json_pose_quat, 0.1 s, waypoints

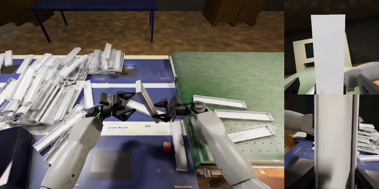R 566 -2 241, -6 100 4, 98 6 17, 55. L 549 98 328, -3 -87 49, -99 -6 -15, 82. Base. Camera 156 59 786, 69 0 -73, 0 -100 0
{"right": {"position": [0.566, -0.002, 0.241], "rotation": [0.482, -0.429, -0.544, -0.537], "gripper": 0.055}, "left": {"position": [0.549, 0.098, 0.328], "rotation": [0.564, 0.318, -0.392, 0.653], "gripper": 0.082}, "base": [0.000, 0.000, 0.000]}

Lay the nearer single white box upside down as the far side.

{"right": {"position": [0.567, -0.001, 0.241], "gripper": 0.050}, "left": {"position": [0.549, 0.093, 0.338], "rotation": [0.568, 0.319, -0.393, 0.650]}, "base": [-0.001, 0.000, 0.000]}
